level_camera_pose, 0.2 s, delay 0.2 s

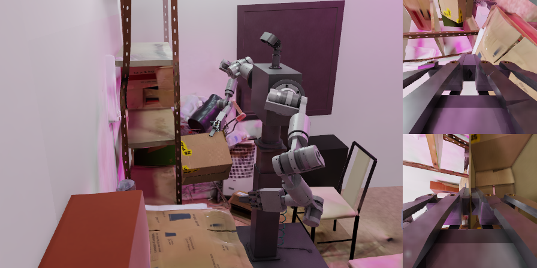R 65 787 2124, -40 35 -85, -4 92 39, 2. L 185 812 1379, -71 34 62, 20 94 -28, 0. Camera 1060, 0 34 94, 100 0 0
R516697781460535415496592539002 L546703595429534562520594472000

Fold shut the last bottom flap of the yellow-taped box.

R490702788454529416494593535000
